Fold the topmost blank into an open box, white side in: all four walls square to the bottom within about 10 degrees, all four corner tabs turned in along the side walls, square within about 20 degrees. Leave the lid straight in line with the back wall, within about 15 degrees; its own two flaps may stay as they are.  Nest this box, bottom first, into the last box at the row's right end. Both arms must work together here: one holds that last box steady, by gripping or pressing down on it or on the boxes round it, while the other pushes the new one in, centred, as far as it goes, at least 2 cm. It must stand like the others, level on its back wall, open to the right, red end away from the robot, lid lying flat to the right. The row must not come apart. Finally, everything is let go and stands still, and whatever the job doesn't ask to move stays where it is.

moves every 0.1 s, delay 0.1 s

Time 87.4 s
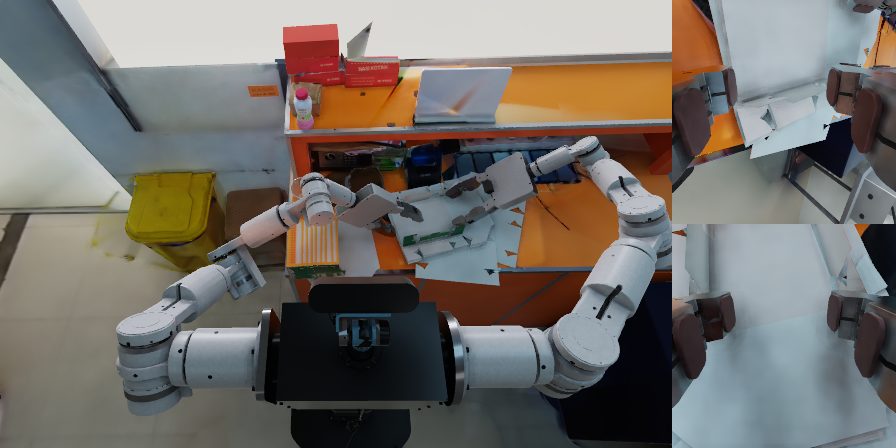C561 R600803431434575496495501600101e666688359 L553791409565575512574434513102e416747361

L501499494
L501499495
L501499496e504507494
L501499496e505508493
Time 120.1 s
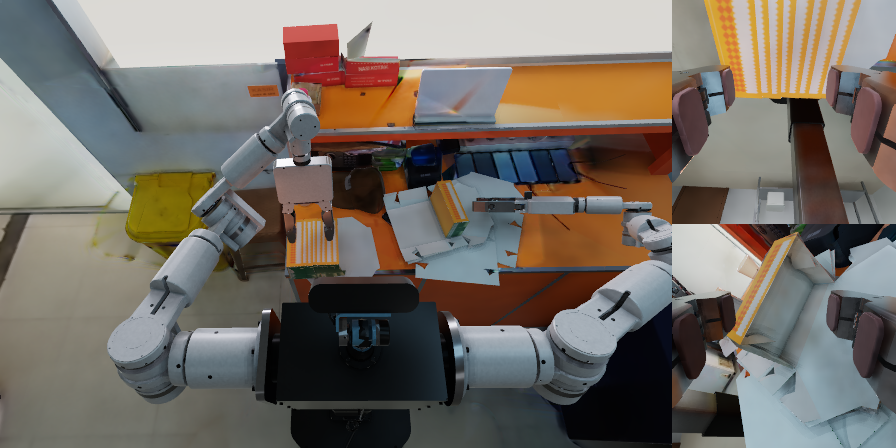C561 R615785426409536522542574553101e681697345 L474769388501595470600501504102e418704376

R496494499488505508500
R497496499492503505500 Le504504499
R498497499493503504500 Le505505499
R497494499490504507500
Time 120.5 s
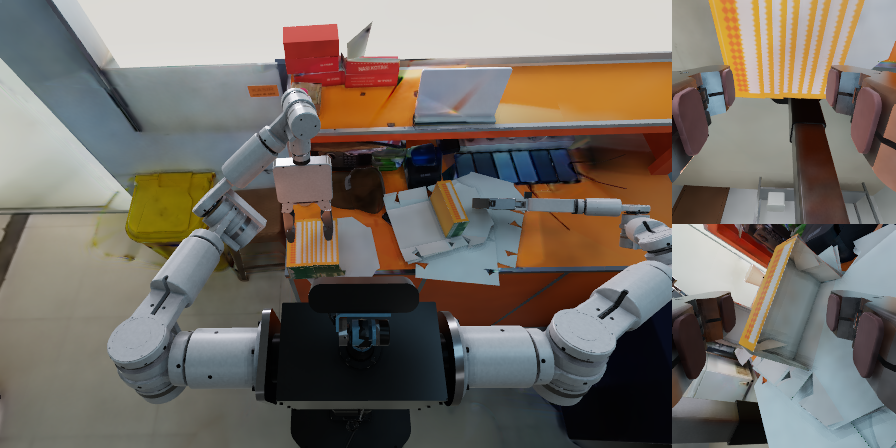C561 R613783426408530523537584539101e681699345 L474768388500595470600501504102e419704376

R497495500492504506500
R498497500493503505500
R498496499492503505500
R498497499492503505500
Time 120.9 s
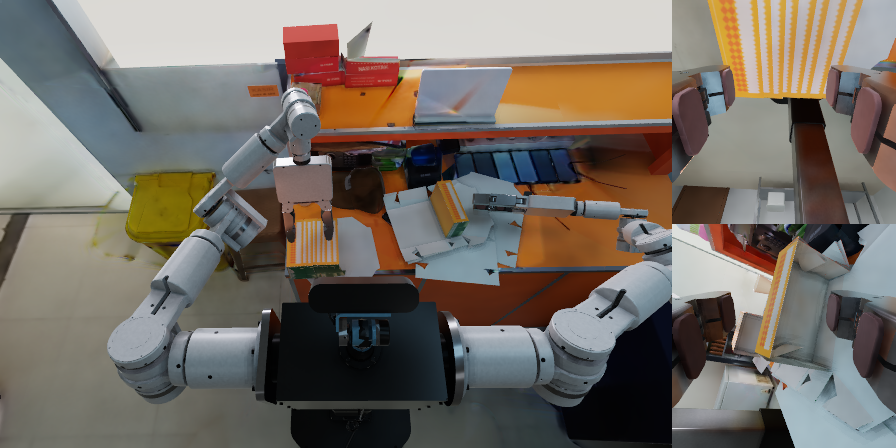C561 R613781426406525524531591526101e681701345 L474768388500595470600501504102e419704376

R498496499494503504500
R498498499495502503500
R498496500495502504500e498503502
R499498500495502504500
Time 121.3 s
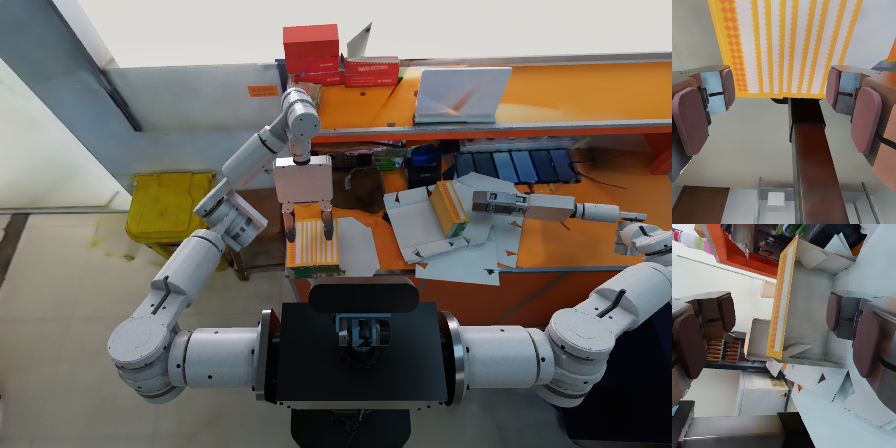C561 R612779426406522526527595517101e681702345 L474768388500595470600501504102e419704376

R499498499495502503500
R498498499496501502500
R498497500496501502500
R499499500497501502500
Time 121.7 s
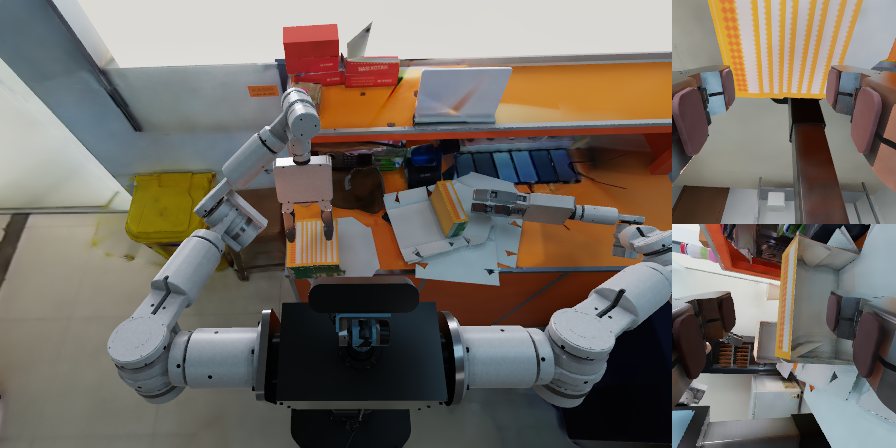C561 R611779425406520526523597509101e681702345 L474768388500595470600501504102e419704376

R500498500498501502500
R499498500497502502500
R499498500496502503500
R499497499496501503500
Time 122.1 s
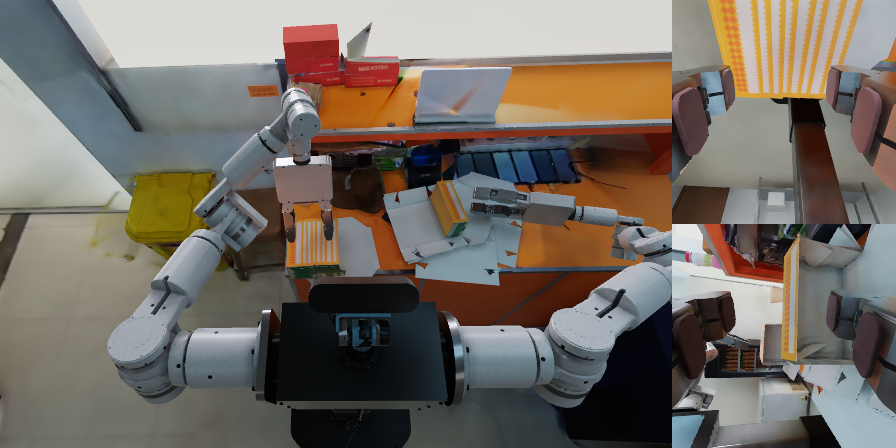C561 R611778425406518528520598504101e681702345 L474768388500595470600501504102e419704376

R499498500496501502500
R499498500496502502500
R499498500497502503500
R499498500497501502500
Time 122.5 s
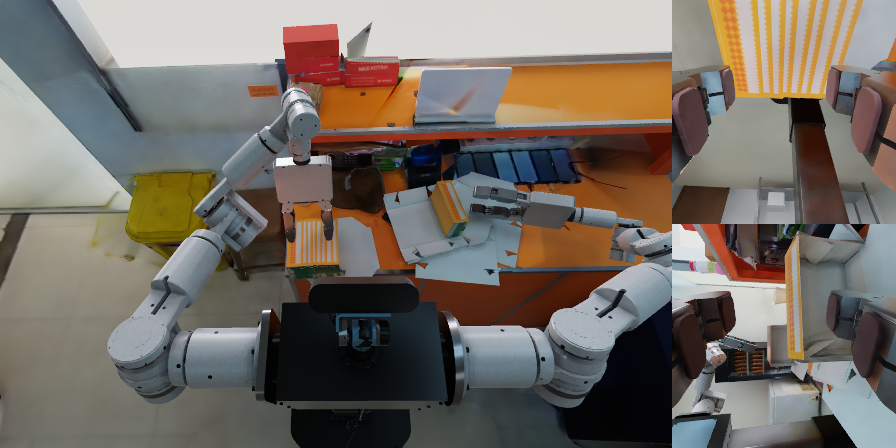C561 R610777426406516529516599499101e681702344 L474768388500595470600501504102e419704376

hold
hold
hold
hold
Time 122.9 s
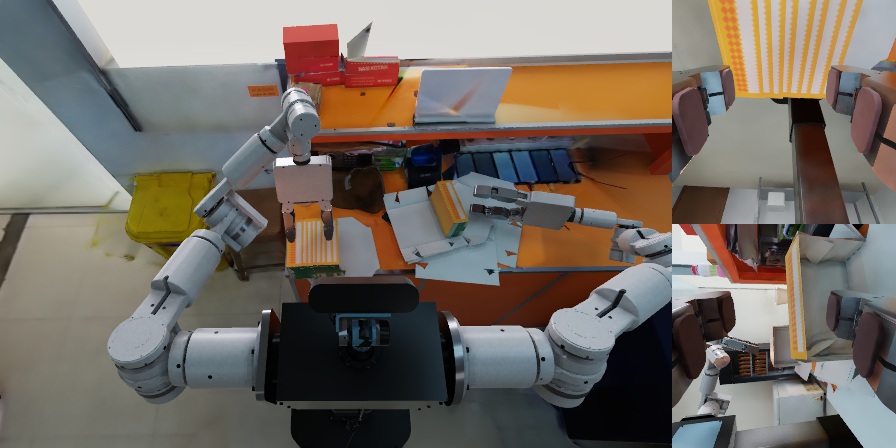C561 R610777425405516528515599497101e681703345 L474768388500595470600501504102e419704376

R494500501500500502500 L499501498
R489500503501500504500 L499502497
R486501502501499504500 L499503497
R486501502501499503500 L499504497
R490500502 L499503498
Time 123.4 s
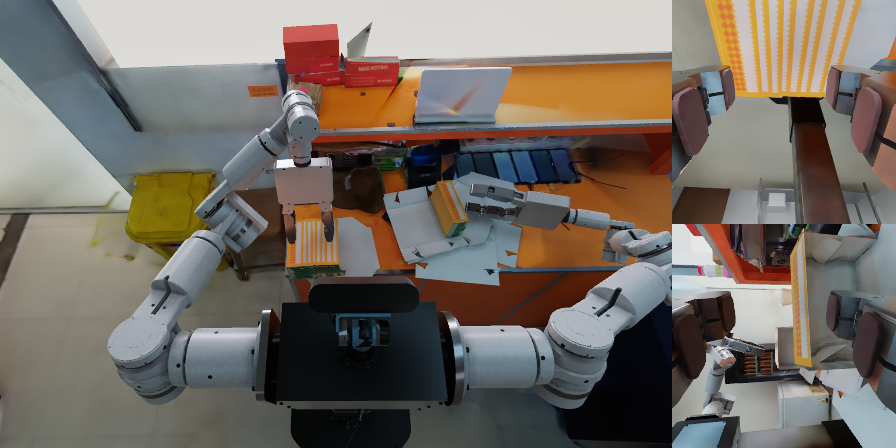C561 R606777426405511528511599498101e679706346 L475769387500596470600501503102e419706376

R491500502501499502500 L499502498
R488500503501499503500 L499502497
R485501503500499504500 L499503497500501500500
R486500502501499504500 L499504497
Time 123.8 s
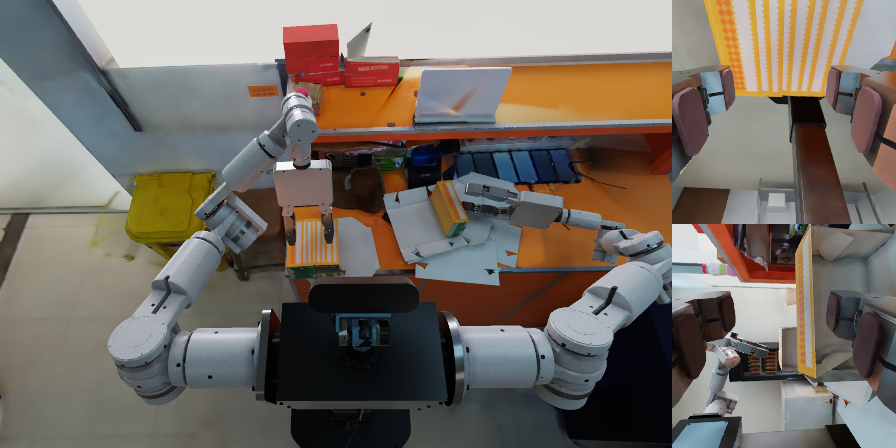C561 R601777428404506527506600500101e677710348 L474770386500596470600501503102e418707376

R491501501 L499502498
R491501502500500502500 L499502498
R488500503501499503500 L499503497
R487500503501499504500 L499503496
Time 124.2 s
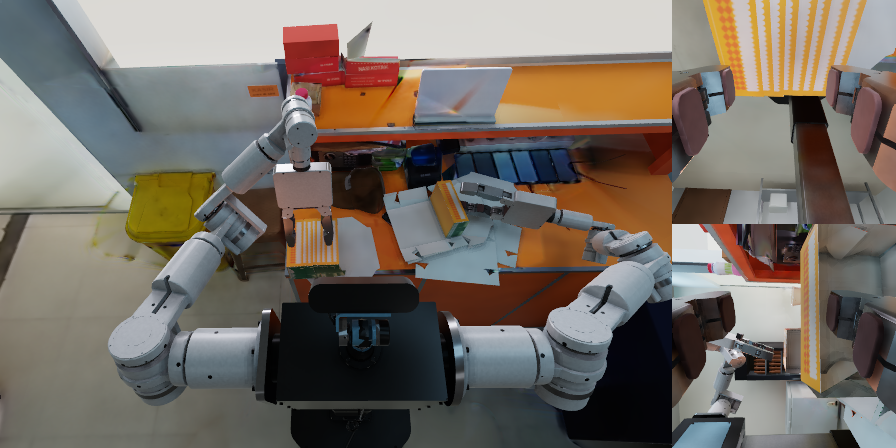C561 R596777429404502526502600501101e674715350 L474771385500596470600500502102e418709376

R486501503501499504500 L499503496
R490501501 L500503498
R496495500 L499503497
R499488500 L498504496
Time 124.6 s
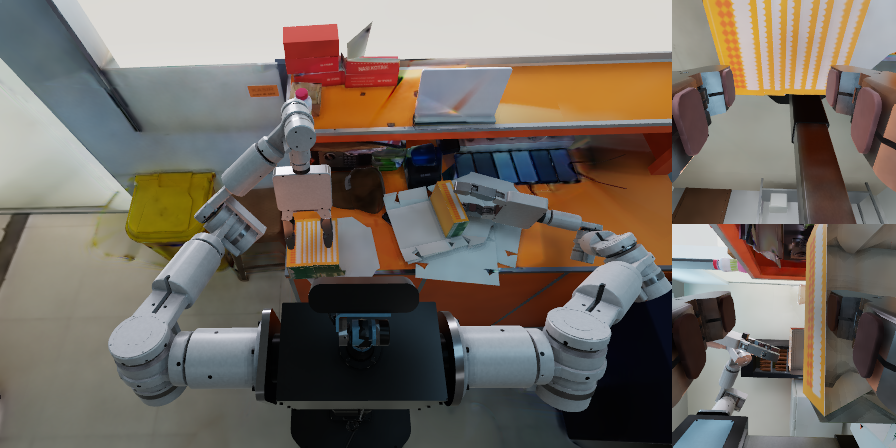C561 R592777429403498525498600502101e671719352 L474772384500595470600500502102e417711375

R500487500 L498505496500501500500
R502487501 L499505495
R503486501 L499505494
R502490501 L499504496
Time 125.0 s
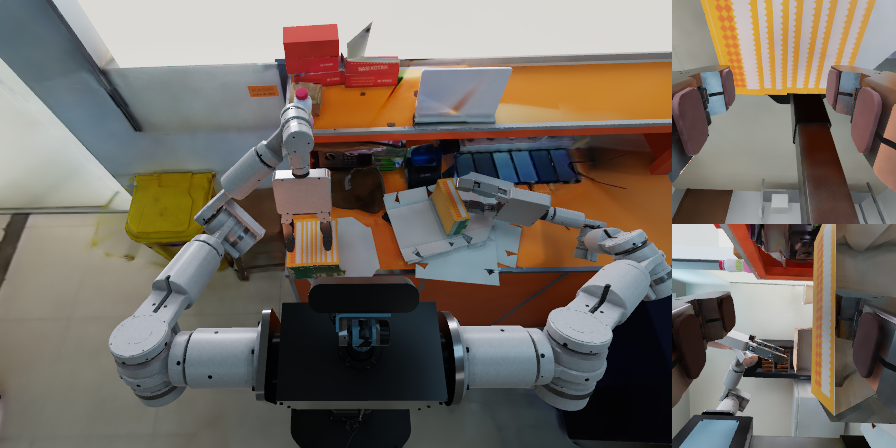C561 R592771429403498525498600502101e673714351 L473774382500596470600500502102e416713375

R504491501 L499504497
R507490500 L499504496
R508488501 L498505495
R505493501 L499503497
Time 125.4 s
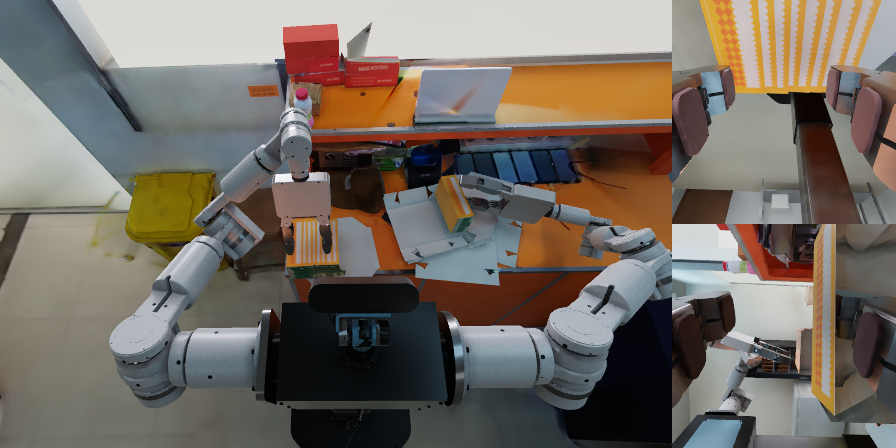C561 R595767430403498526498600502101e675710350 L473776380500596470600500502102e415715375

R505493500
R507490499
R508488500
R508488500
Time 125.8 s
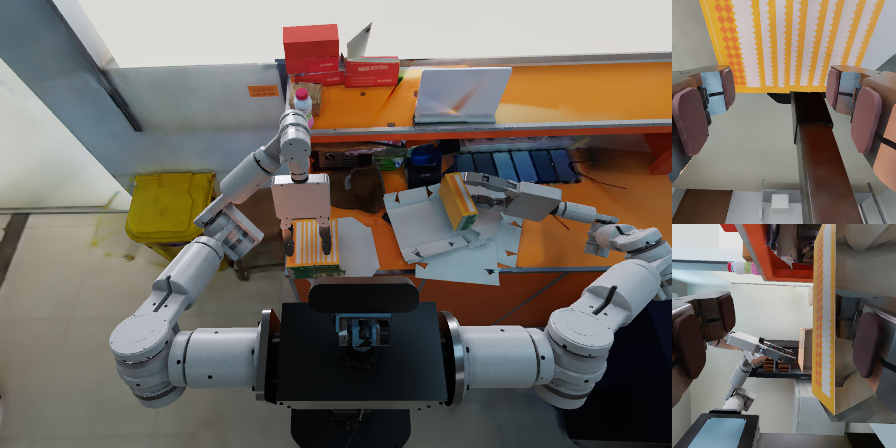C561 R598763430403498525498600502101e676707349 L472776380500596470600500502102e415716375

R505492500
R504492499
R503489498
R503489498
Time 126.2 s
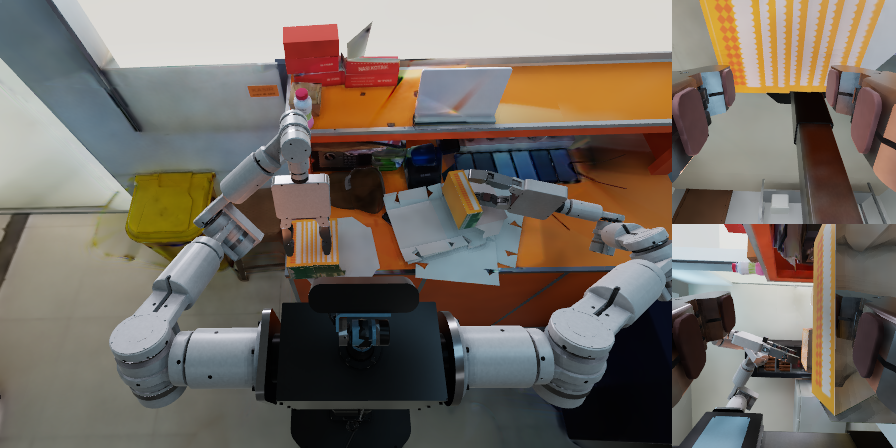C561 R599759429403498525498600502101e678704348 L472776380500596470600500502102e415716375

R503490499
R503490499
R503492499
R501493498
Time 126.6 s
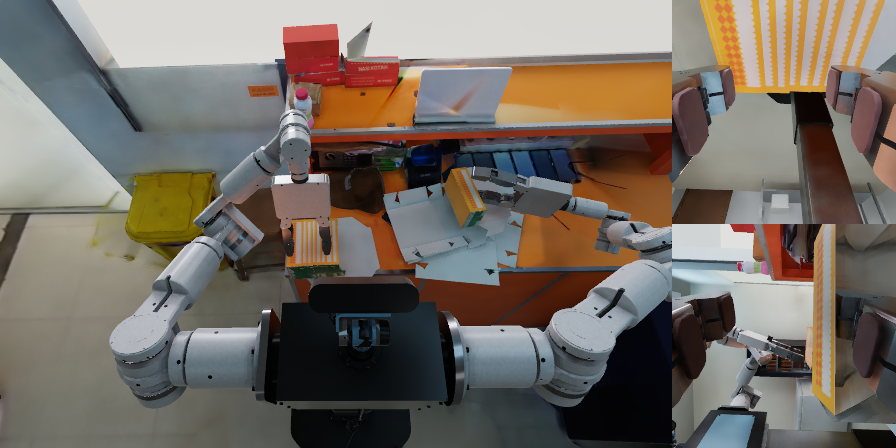C561 R600755428403498525498600502101e679701346 L472776380500596470600500502102e415716375

R500493498
R500493498
R500494498
R500495498
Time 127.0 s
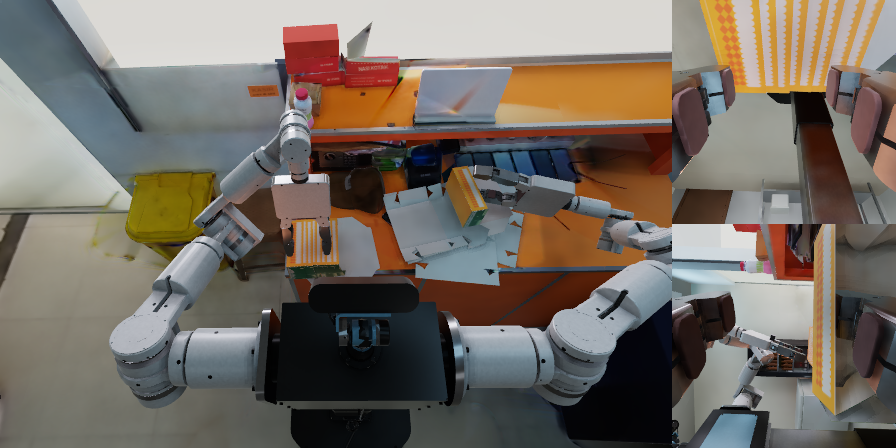C561 R600752427403498525498600502101e681698345 L472776380500596470600500502102e415716375

R500495499
R500496499
R500496499
R500496499
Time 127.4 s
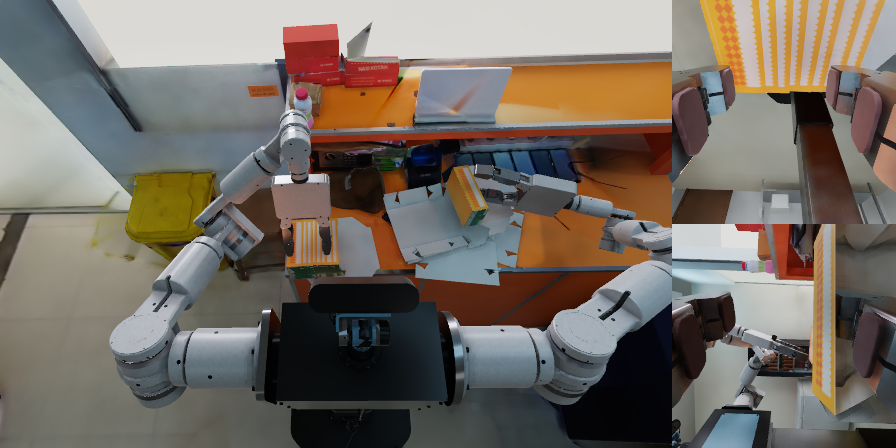C561 R600750427403498525498600502101e681696344 L472776380500596470600500502102e415716375

R500496499
R500498499
R500498499
R500498499
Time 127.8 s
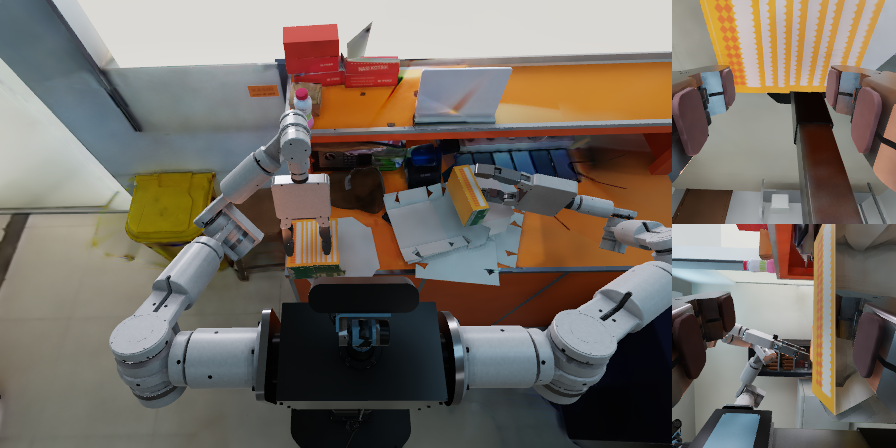C561 R600749426403498525498600502101e682695343 L472776380500596470600500502102e415716375

R500497499
R500497499
R500497500
R500498500
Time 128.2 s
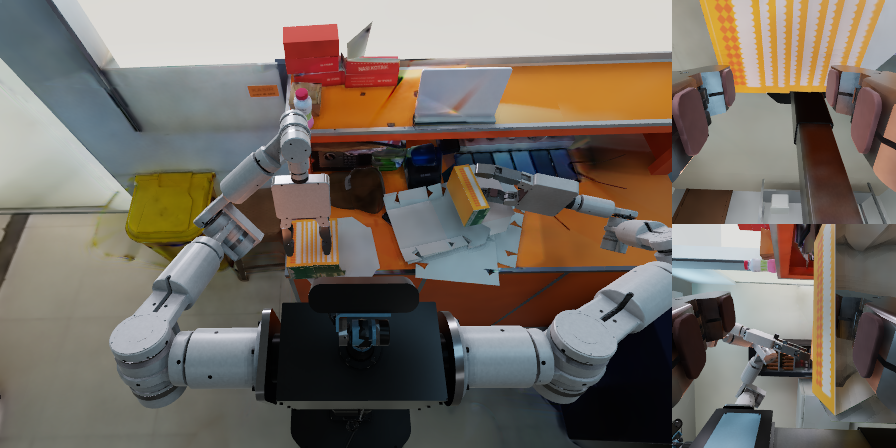C561 R600748426403498525498600502101e682694343 L472776380500596470600500502102e415716375

R500498499
R500498499
R499497499
R500497499
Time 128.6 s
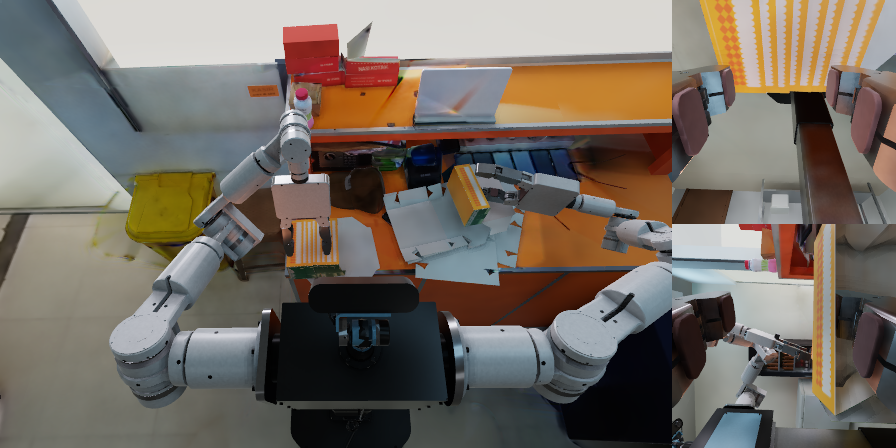C561 R600747425403498525498600502101e683693342 L472776380500596470600500502102e415716375

hold
hold
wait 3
R494499501
R488497501
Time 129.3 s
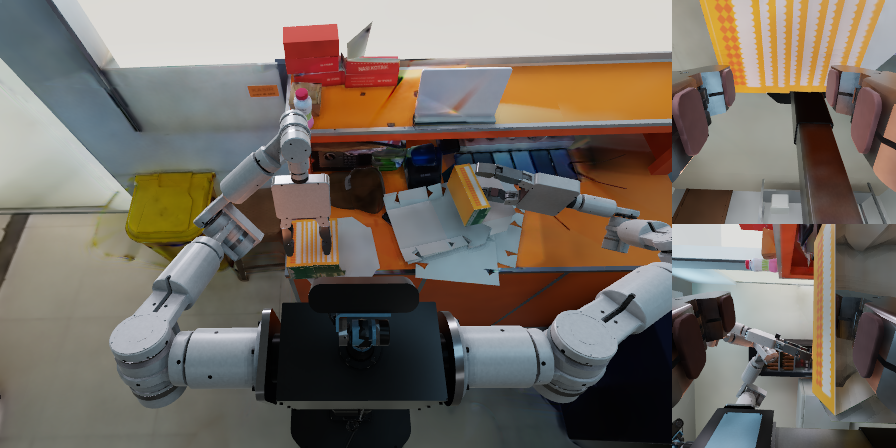C561 R600747425403498525498600502101e683692342 L472776380500596470600500502102e415716375

R487496500
R487495500500501500500
R486495501
R487495501
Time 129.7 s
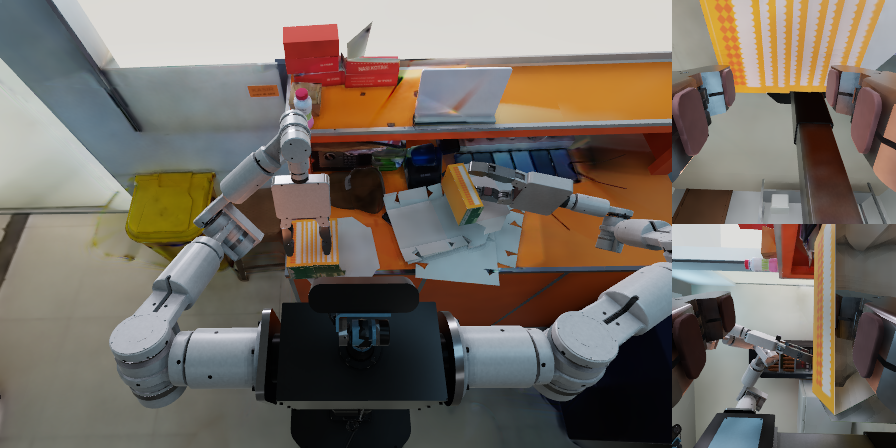C561 R593745426404498526498600501101e684689341 L472776380500596470600500502102e415716375

R490496501
R489498499
R487498497
R486498497
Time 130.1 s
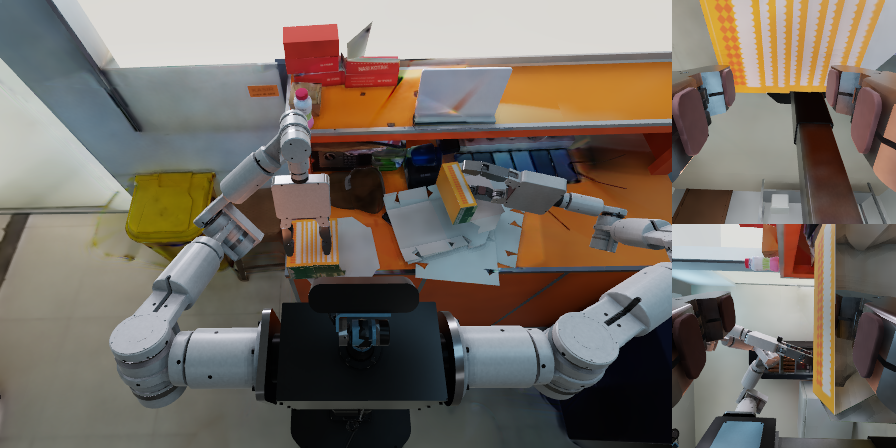C561 R588744425403498526498600501101e684687340 L472776380500596470600500502102e415716375

R487498498500501500500
R486498497
R487497497
R490498498
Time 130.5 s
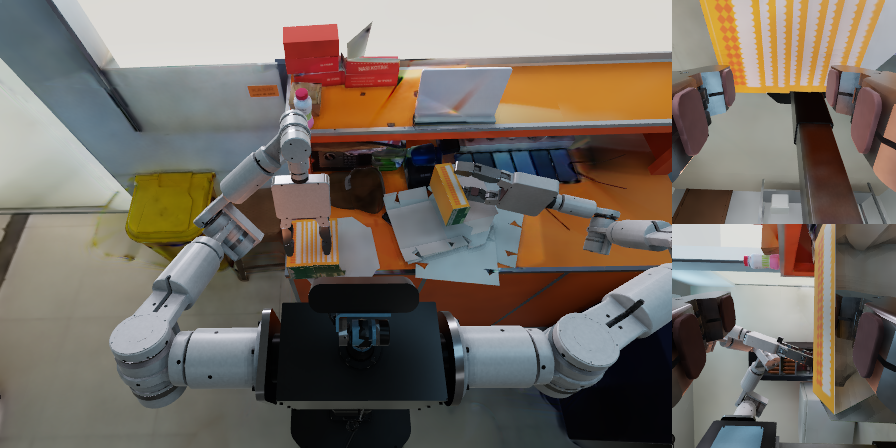C561 R582744424404498527498600501101e685685338 L472776380500596470600500502102e415716375

R490499497
R488500495
R487500495500501500500
R487500495
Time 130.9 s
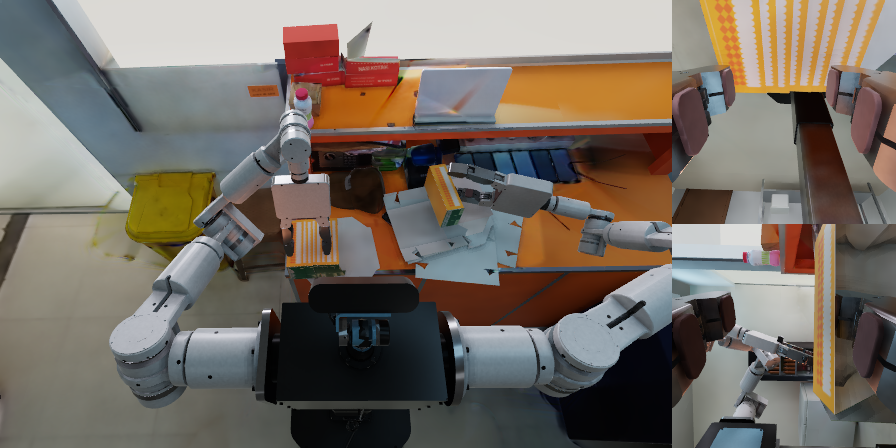C561 R577744422404498527498600501101e685683337 L472776380500596470600500502102e415716375

R487499494
R487500494
R490500496
R490500496
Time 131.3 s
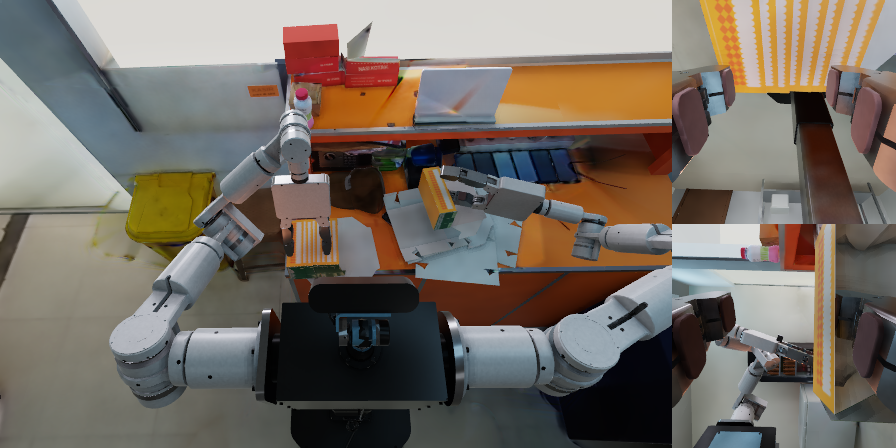C561 R572744420404498528498600501101e686682336 L472776380500596470600500502102e415716375

R488500495
R487500495501501500500
R487500495
R488500494
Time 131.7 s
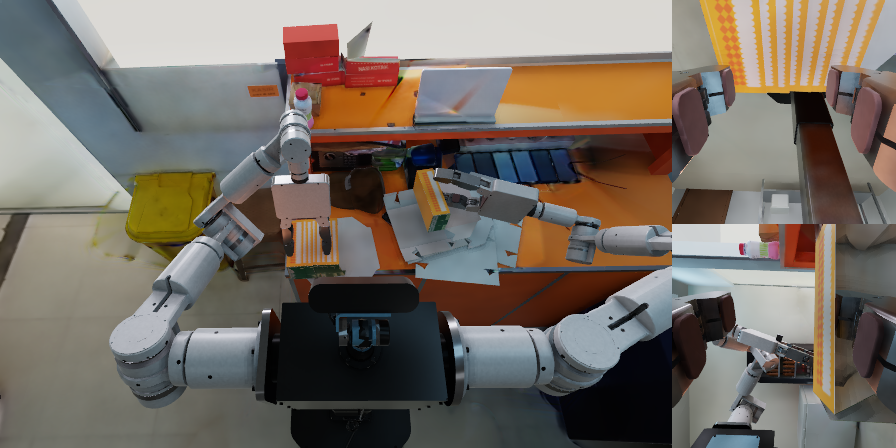C561 R567744418404498529498600502101e686682336 L472776380500596470600500502102e415716375

R487500494
R490500496
R490500496
R488500495
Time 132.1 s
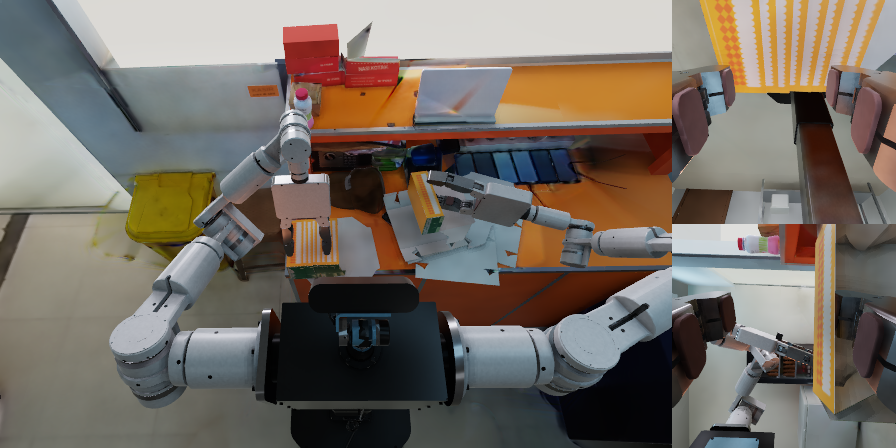C561 R562744416404498529498600502101e686682335 L472776380500596470600500502102e415716375

R486500494499501500500
R487500495
R488500495e497498504
R487500495
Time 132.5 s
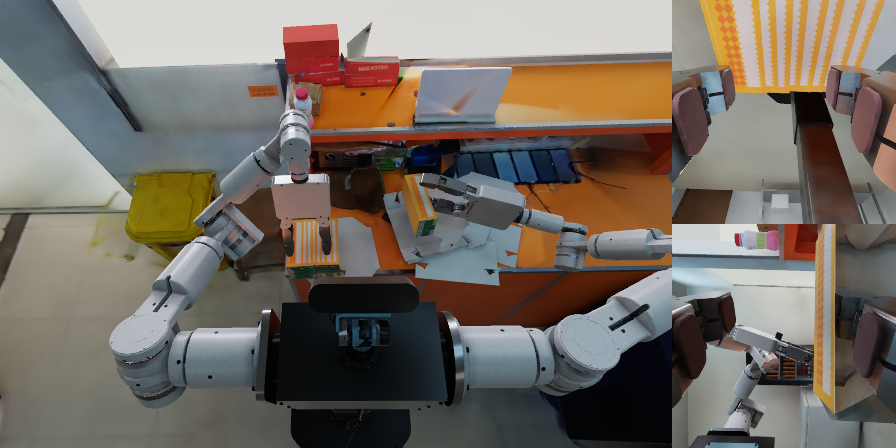C561 R557745414405498530499600501101e686681335 L472776380500596470600500502102e415716375

R488500495
R489500495
R488500495
R487500495500501501500
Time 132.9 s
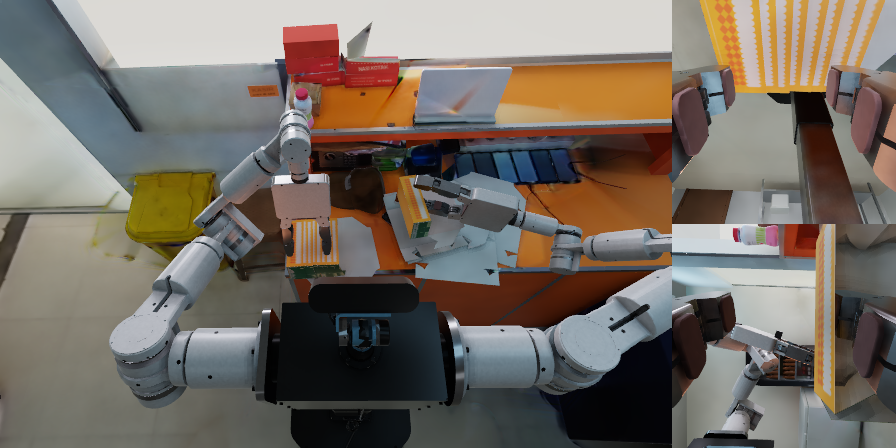C561 R552744412405498530499600501101e686681336 L472776380500596470600500502102e415716375

R487500494
R487501494
R487500494
R489500495
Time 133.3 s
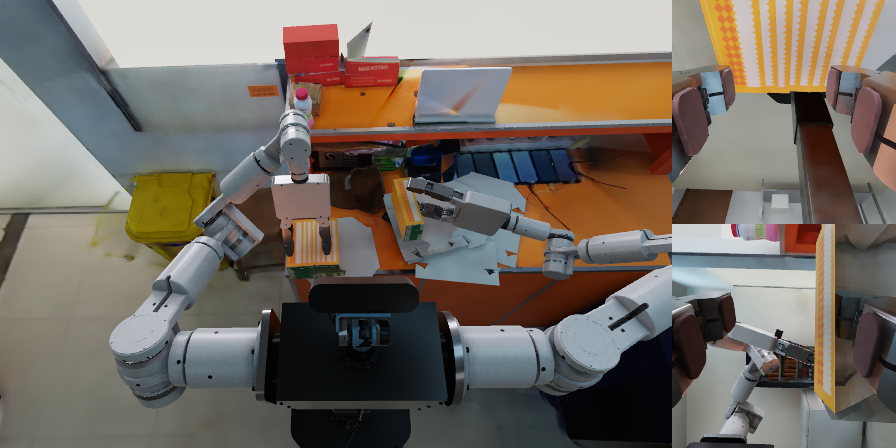C561 R547745410405498531498600501101e685682337 L472776380500596470600500502102e415716375

R489500496
R488501495e495497506
R487501494500501500500e494496507
R486500494
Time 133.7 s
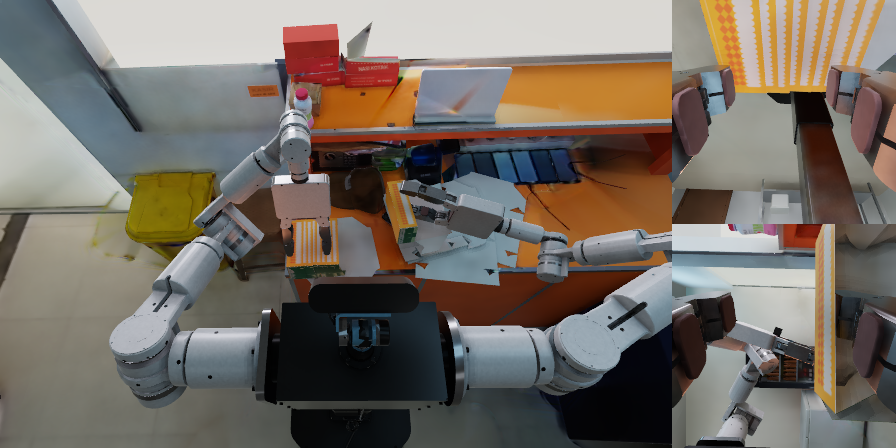C561 R542745408405498532498600501101e684682339 L472776380500596470600500502102e415716375

R486499494
R487500495
R490501496
R489501496
